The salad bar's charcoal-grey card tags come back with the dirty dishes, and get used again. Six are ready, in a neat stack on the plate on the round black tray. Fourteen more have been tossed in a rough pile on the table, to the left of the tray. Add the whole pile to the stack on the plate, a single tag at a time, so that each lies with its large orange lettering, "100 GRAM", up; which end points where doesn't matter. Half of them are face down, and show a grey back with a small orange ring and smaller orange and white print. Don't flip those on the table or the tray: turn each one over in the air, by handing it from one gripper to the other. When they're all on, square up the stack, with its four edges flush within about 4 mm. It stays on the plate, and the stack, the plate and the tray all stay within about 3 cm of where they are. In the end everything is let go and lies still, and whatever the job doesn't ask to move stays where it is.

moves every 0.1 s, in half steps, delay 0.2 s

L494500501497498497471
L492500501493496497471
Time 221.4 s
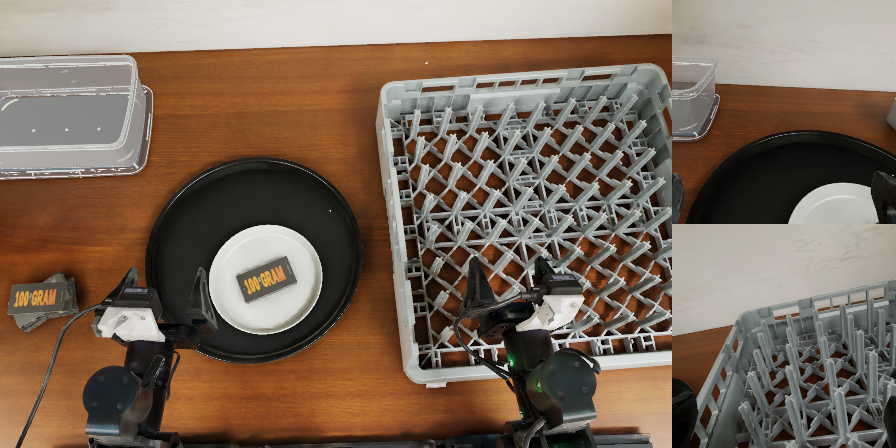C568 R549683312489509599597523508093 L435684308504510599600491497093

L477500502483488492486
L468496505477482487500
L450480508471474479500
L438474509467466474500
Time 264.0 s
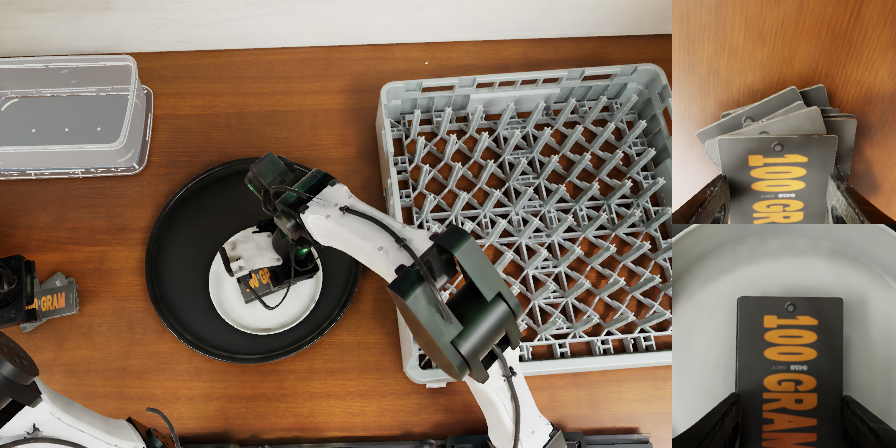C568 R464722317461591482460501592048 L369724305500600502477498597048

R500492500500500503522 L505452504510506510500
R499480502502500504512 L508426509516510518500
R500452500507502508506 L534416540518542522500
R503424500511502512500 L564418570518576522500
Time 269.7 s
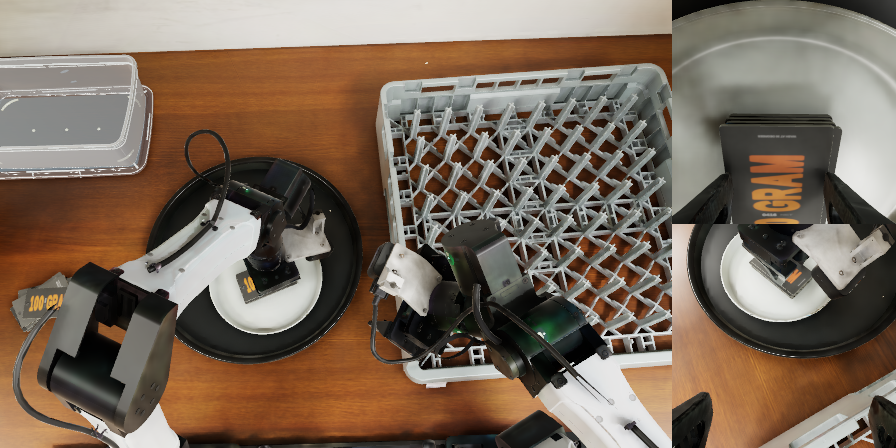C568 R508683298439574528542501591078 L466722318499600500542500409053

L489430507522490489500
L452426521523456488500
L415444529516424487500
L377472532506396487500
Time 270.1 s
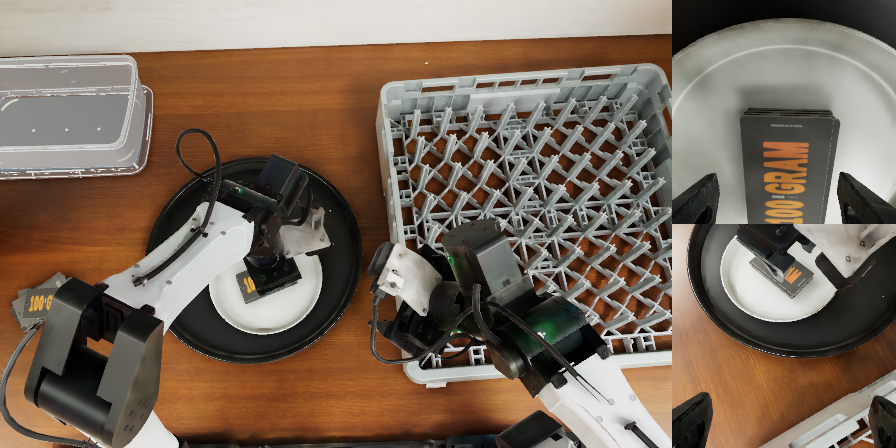C568 R508683298439574528542501591078 L466713321504599510545507411060

L369486528501384486500
L367488518501380486500
L368486514503376484500
L366484507505376484500
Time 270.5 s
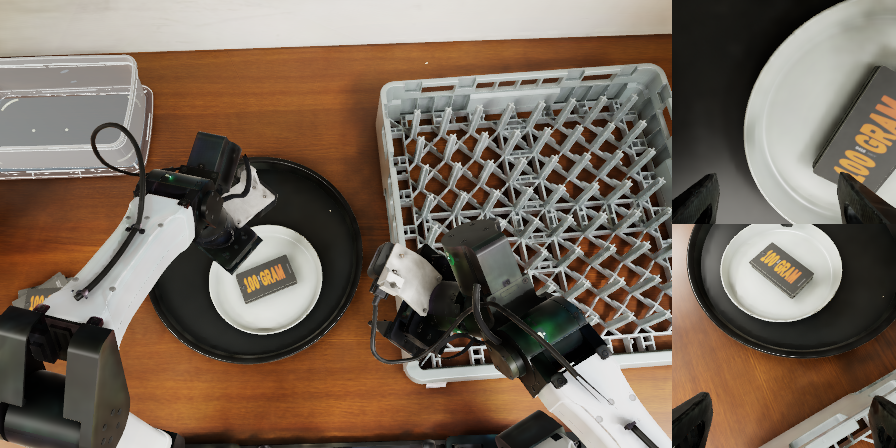C568 R508683298439574528542501591078 L445710328502599514586506449060

L364484503505374484500
L363484497508374483500
L364484493510374485500
L365488483510374485500
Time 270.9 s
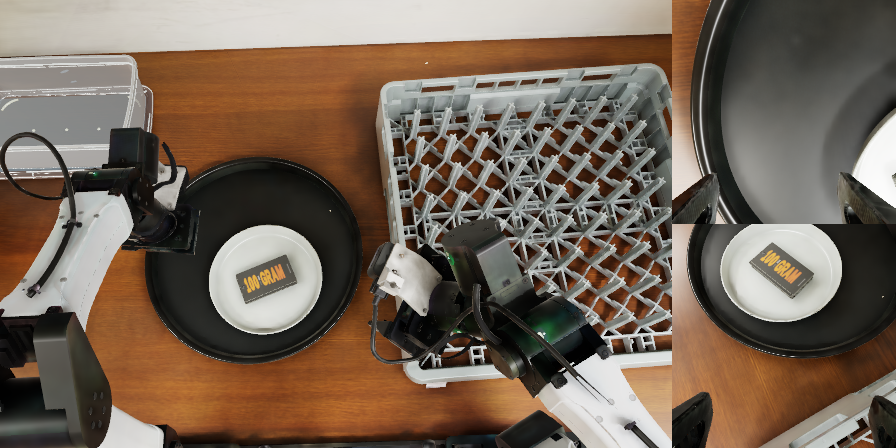C568 R508683298439574528542501591078 L421710328497599515599501511060

L364490477510374485500
L362498463508372483500
L363504453507372482500
L370514441507378482500
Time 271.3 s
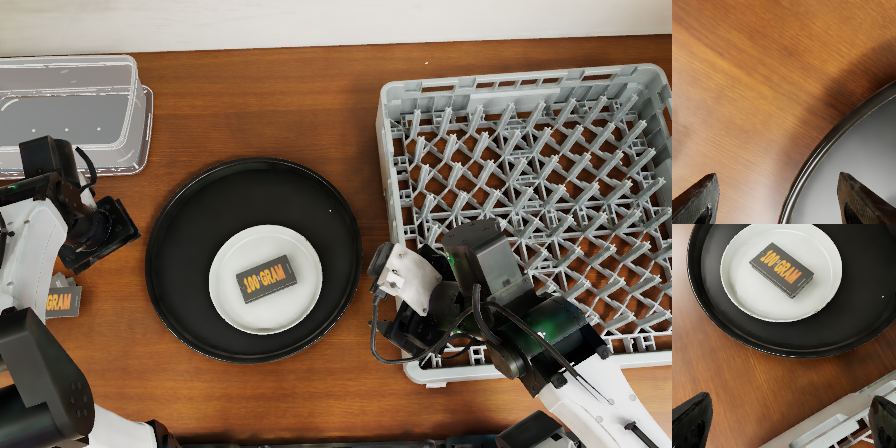C568 R508683298439574528542501591078 L398709324492598516572494569060

L378516435505384484500
L396520434504400485500
L412524437501414486500
L442536451496440486500
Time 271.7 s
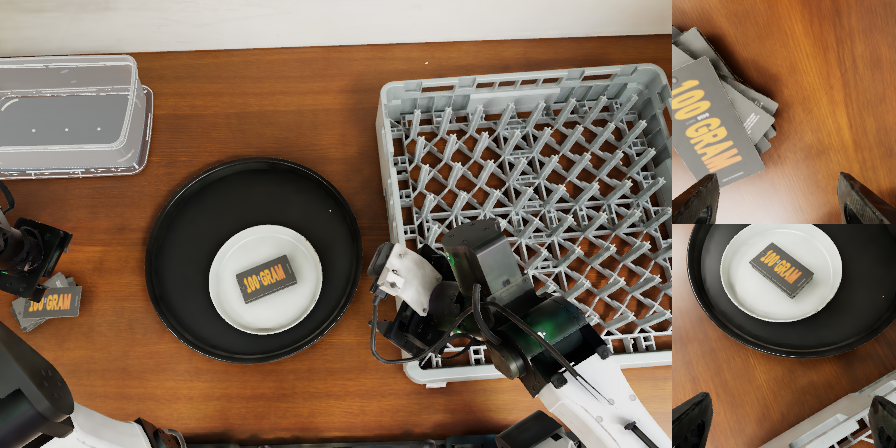C568 R508683298439574528542501591078 L376711314490599512519490598060

L465544461493460487500
L487548474490478487500
L498544480492486488500
L506536489493496489500
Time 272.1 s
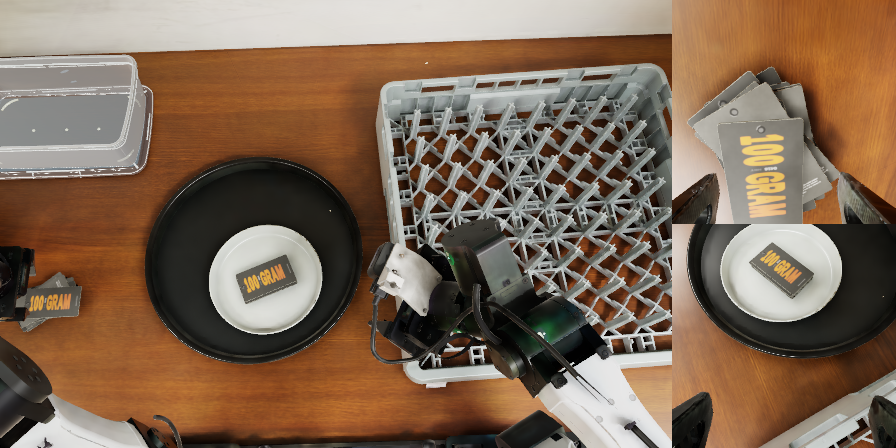C568 R508683298439574528542501591078 L369718307494600505495494600060

L509528495493500492500
L508520496497500495500
L505514497
L504510495498500496500
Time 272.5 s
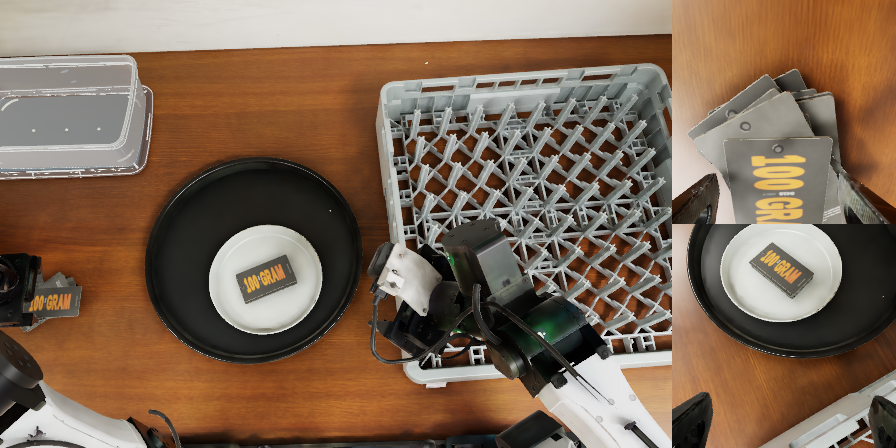C568 R508683298439574528542501591078 L370723306499600501494498600060

L505510494
L504508495
L504506495
L504504495
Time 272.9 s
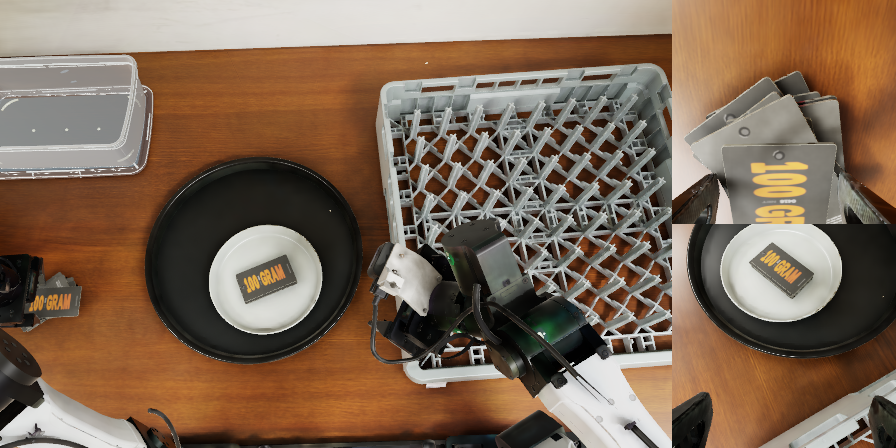C568 R508683298439574528542501591078 L370723306499600501494499600060

L504504495
L504502495
L503502497
L504502498
hold
L501502498500500500485
L501504498500498500485
L503504497500500500492
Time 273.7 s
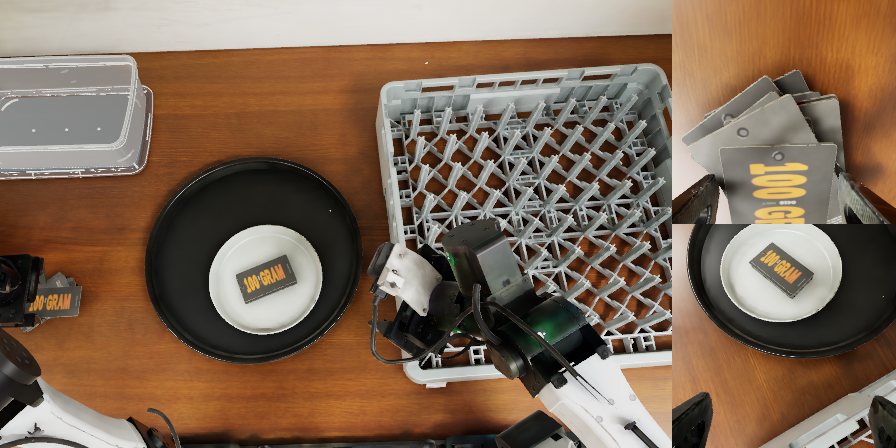C568 R508683298439574528542501591078 L370724306500600501494499600052

L503504497
L504504498
L504504498
L503504497498500499507
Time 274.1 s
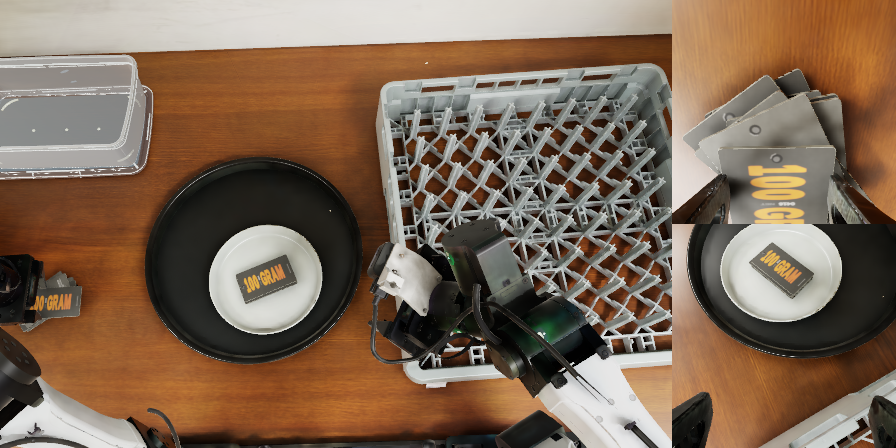C568 R508683298439574528542501591078 L370724306500600501494499600048

L503504497
L503504497
L503504497
L503504497
L503504497
L503502497
L503502497
L503502497
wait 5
L501492498502498501500
L500482500505500504500
L505456504510502510500
L507428508516506515500
L533418539519538521500
L557412572520568524500
L590428589515596523500
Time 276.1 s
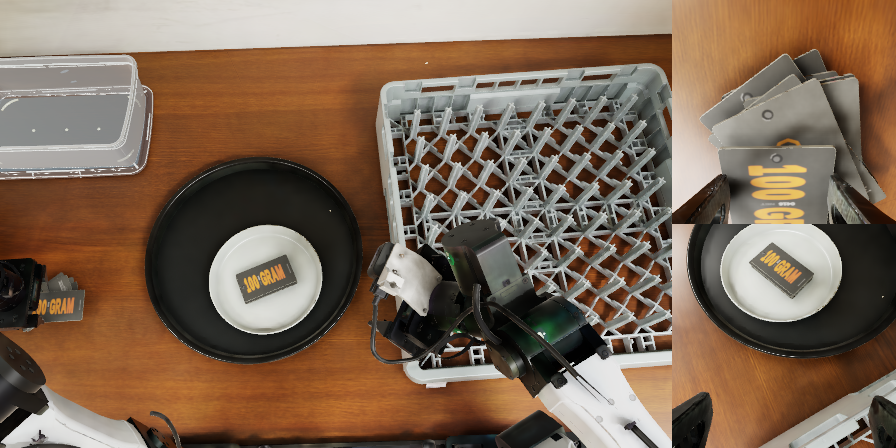C568 R508683298439574528542501591078 L373719305497600504498496600048

L603444586511608519500
L612454575509612518500
L616456570509614518500
L620456561509616518500
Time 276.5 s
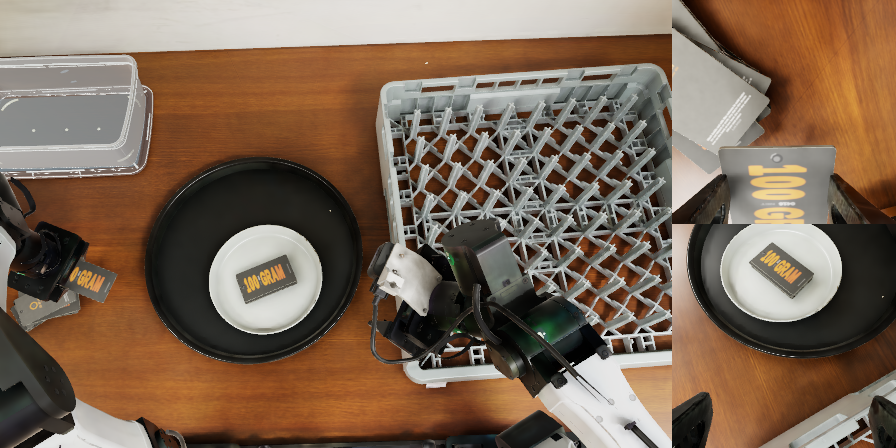C568 R508683298439574528542501591078 L391714319495599510550493586048

L622456555509616518500
L625458542510616516500
L628460536510618516500
L629462527513618516500
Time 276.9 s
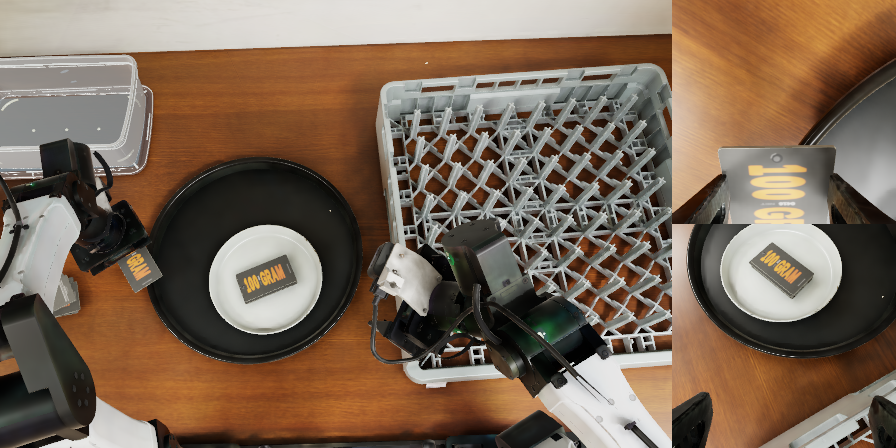C568 R508683298439574528542501591078 L414713327498599512591497541048

L631464519511618514500
L630466507511616514500
L631470500513616513500
L626474491511614512500
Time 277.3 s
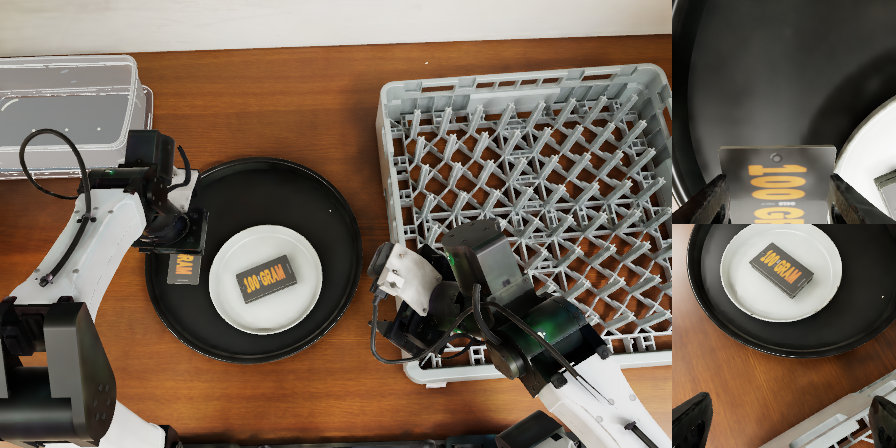C568 R508683298439574528542501591078 L437713328502599511598501479048

L622480483510612510500
L606486480508600509500
L593494477505590509500
L565508480500570510500
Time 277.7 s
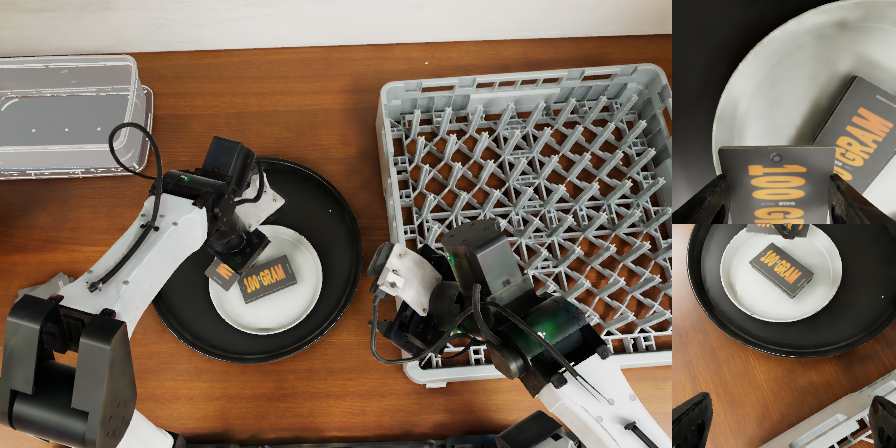C568 R508683298439574528542501591078 L459713323505599510569504428048

L547520484495554509500
L523524493494532508500
L510522500495518506500
L503514505496508505500
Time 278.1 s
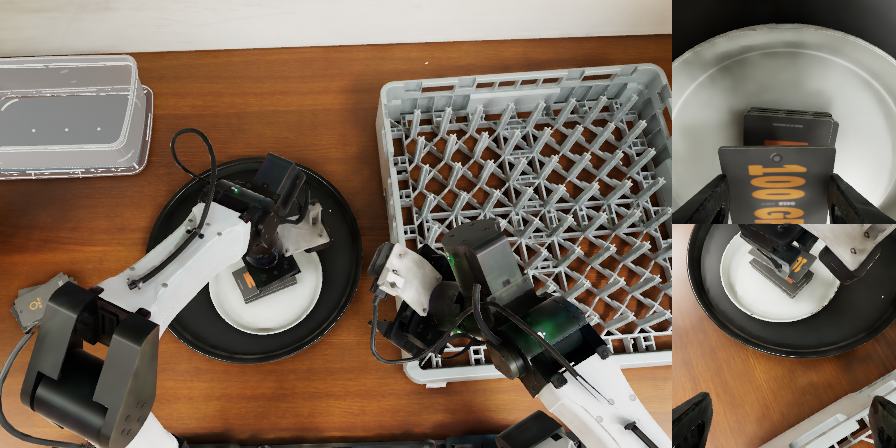C568 R508683298439574528542501591078 L467719318503600503543502410048

L502508507499504504500
L504500511
L506494512504502501500
L504492511
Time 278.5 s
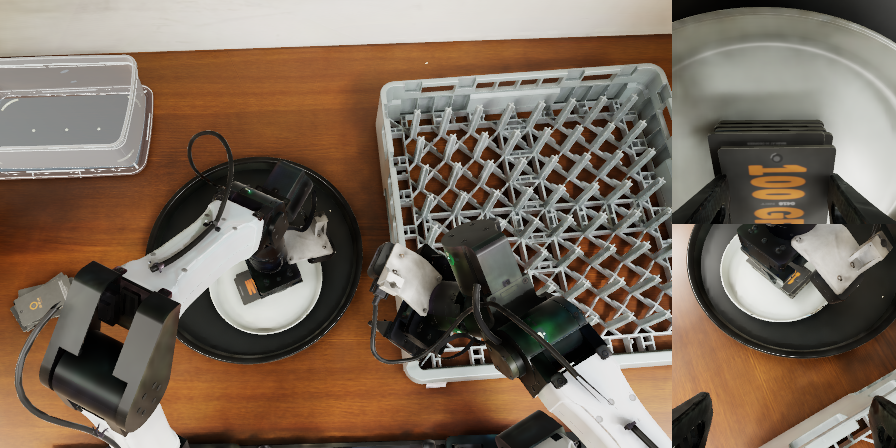C568 R508683298439574528542501591078 L467723317500600498541499409048

L504492511
L506492512
L506492512
L506492512
L506492512
L506492512
L506492512
L505492509
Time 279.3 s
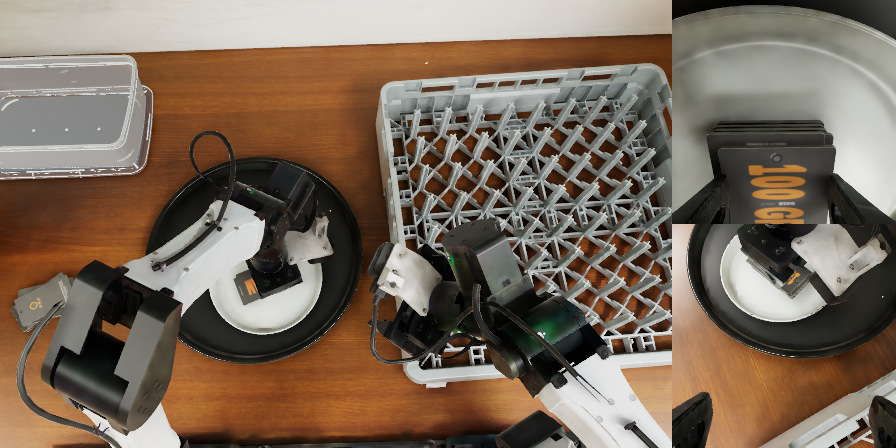C568 R508683298439574528542501591078 L467723317499600498540499408048

L505492507
L503494505
L503494505
L503494503
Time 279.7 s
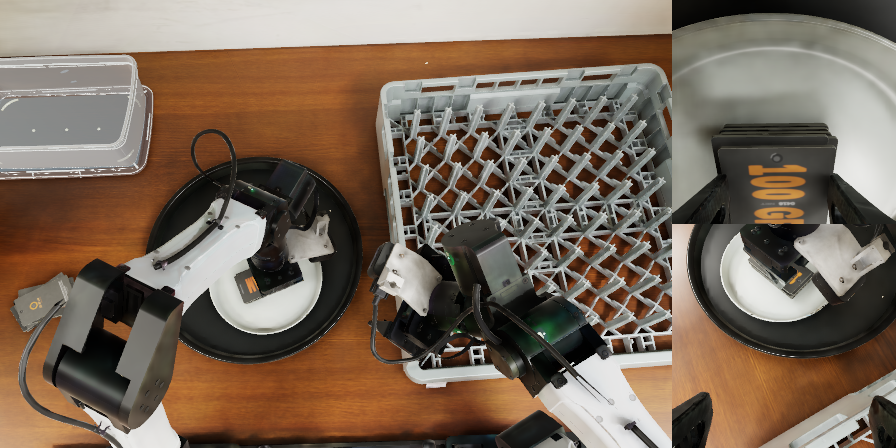C568 R508683298439574528542501591078 L467723318499600499540500408048

L502496501
hold
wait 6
L500496500500500500514
L500496500500500500513
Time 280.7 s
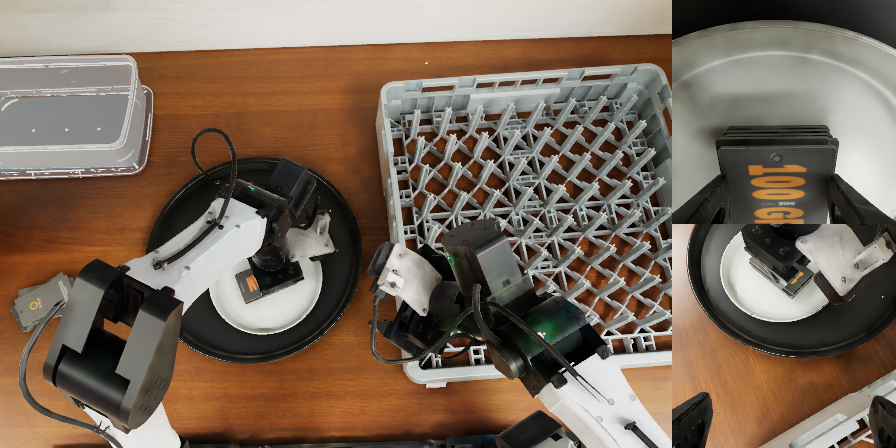C568 R508683298439574528542501591078 L467723318499600499540500408048

L502486501503500497506
L502478504507500495500
L495452506515494491500
L488430508520488488500
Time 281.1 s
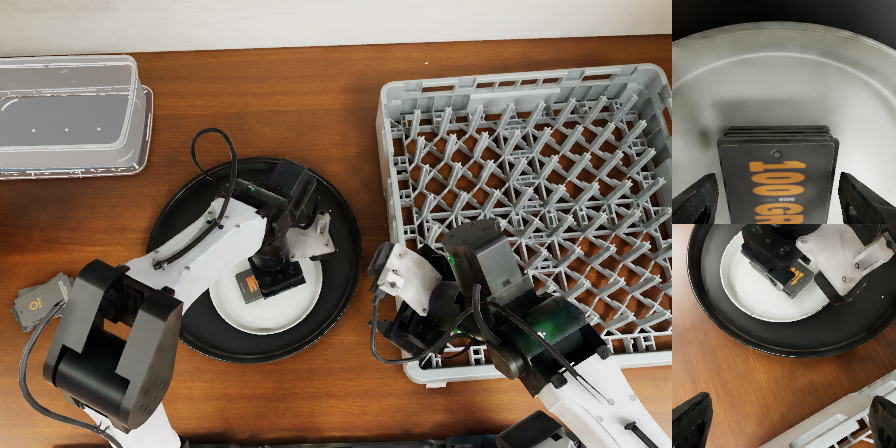C568 R508683298439574528542501591078 L467722318499600500540500408061

L452438518517454488500
L416460525509420489500
L386488526500392487500
L377498524496378486500
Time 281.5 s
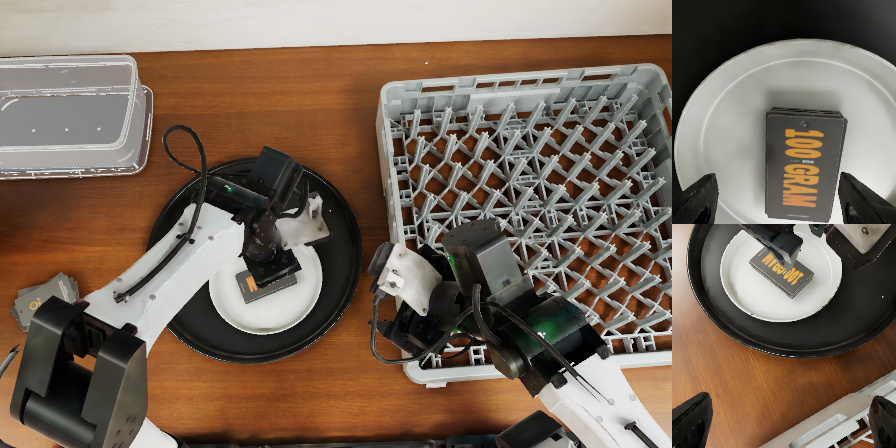C568 R508683298439574528542501591078 L463710324505599514554509416061

L374500519495372483500
L373500513497370482500
L373498508499370482500
L375498505499368482500
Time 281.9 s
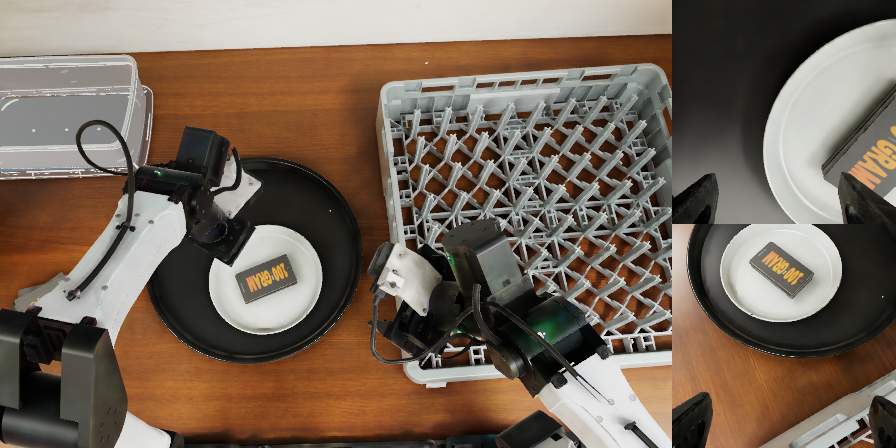C568 R508683298439574528542501591078 L442709329501599516593505464061

L375498499502368481500
L373496495502368481500
L371498488505368481500
L372500484505368481500
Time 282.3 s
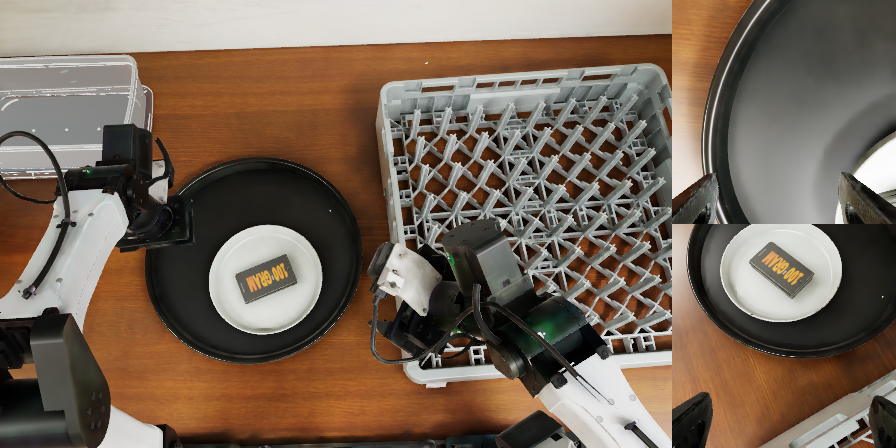C568 R508683298439574528542501591078 L420709330497599516595498530061

L373508472505368481500
L374510468505368481500
L373518457504366480500
L374522449504366480500
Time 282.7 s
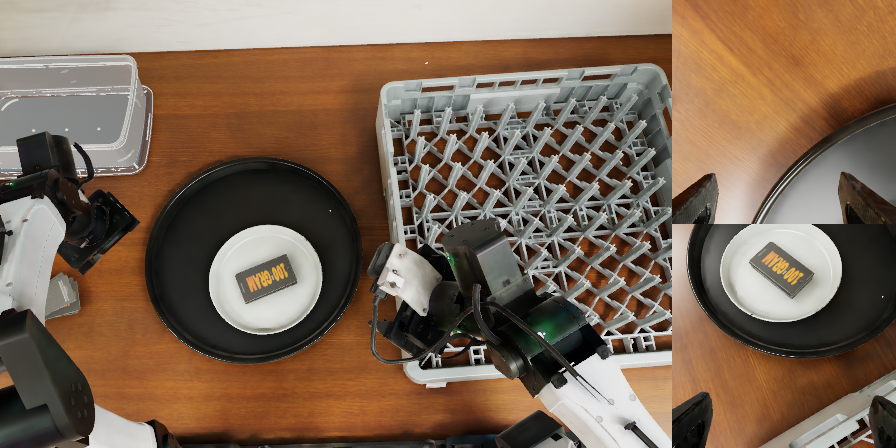C568 R508683298439574528542501591078 L398707325492598517556490583061

L380526439502370481500
L386528434502376481500
L403532432501394483500
L418536433500408484500
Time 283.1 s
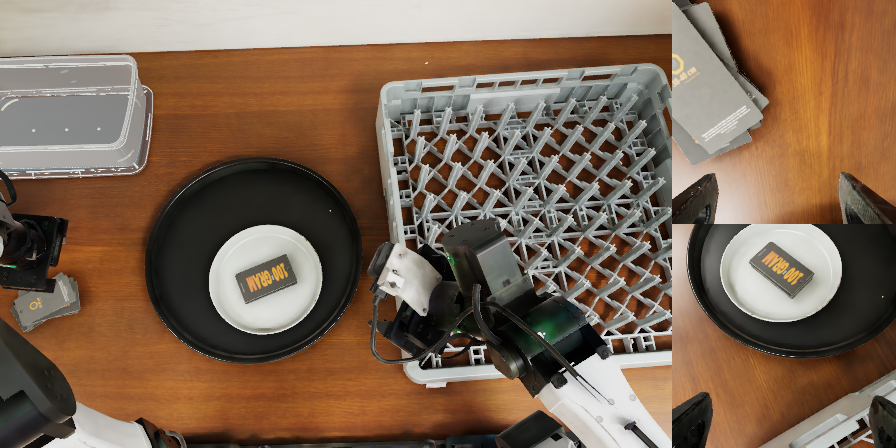C568 R508683298439574528542501591078 L377709316489599513492486599061

L444546445494436485500
L463556457491456485500
L484560472489474486500
L497558482489484486500
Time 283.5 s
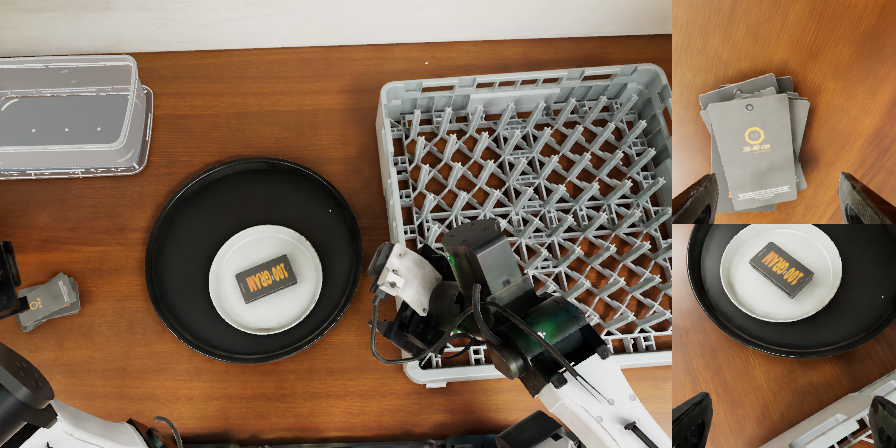C568 R508683298439574528542501591078 L367714307492599507456490589061

L505548491490494487500
L510542498492500491500
L507532498493500492500
L507526495495500493500
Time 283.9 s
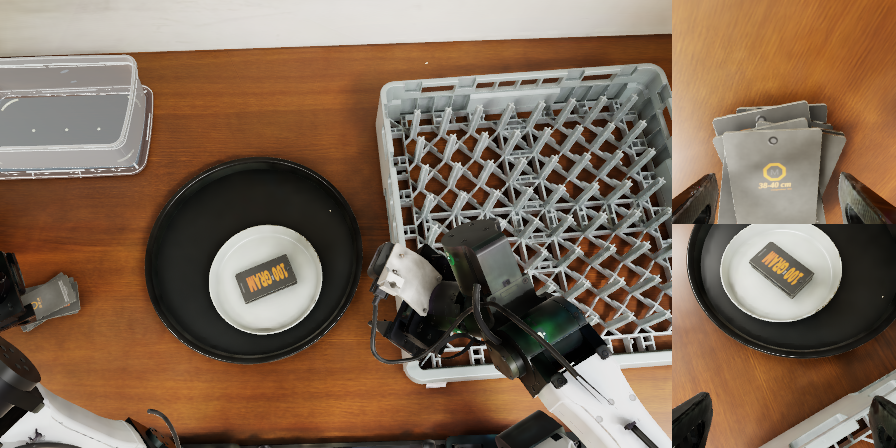C568 R508683298439574528542501591078 L367721305497600502452497588061

L505522497497500495500
L504520498
L504520495
L504520495
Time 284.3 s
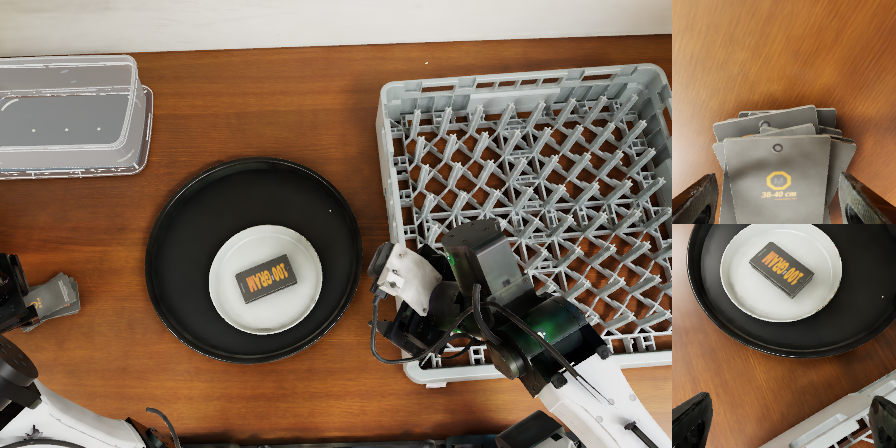C568 R508683298439574528542501591078 L367722305498600501452498588061

L504518498
L504518495
L503516497
L503512497
L503512497
L503510497
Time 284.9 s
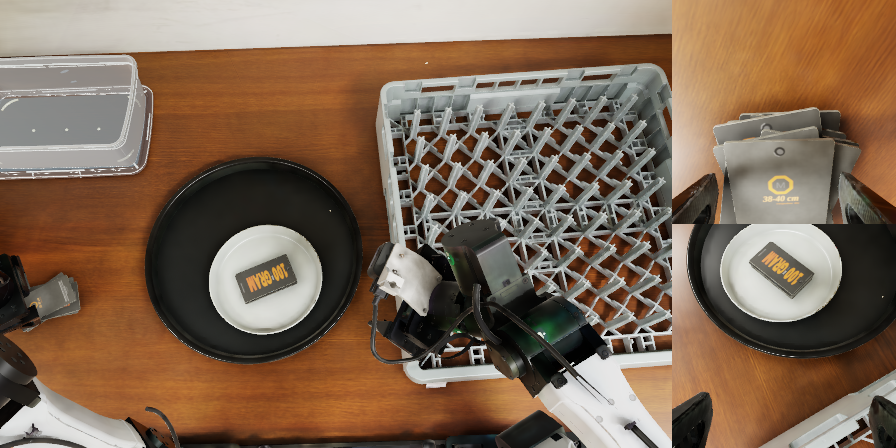C568 R508683298439574528542501591078 L367723304499600501452499588061

L503508497
L503506497
L503504497
L503504497
